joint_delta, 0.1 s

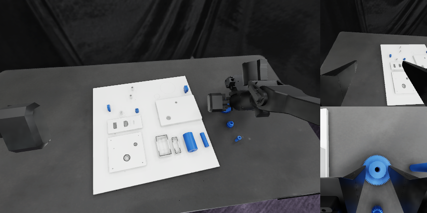R joints -6 111 70 -18 0 0, 457 -300 27, 50 -6 -86, -11 -99 0, 42. L joints 0 69 74 -44 1 -1, 348 246 280, 77 -2 -64, -1 -100 2, 86. Camera 171 22 537, 51 -12 -85, -18 -98 4

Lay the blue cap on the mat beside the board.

R501495505489500500501
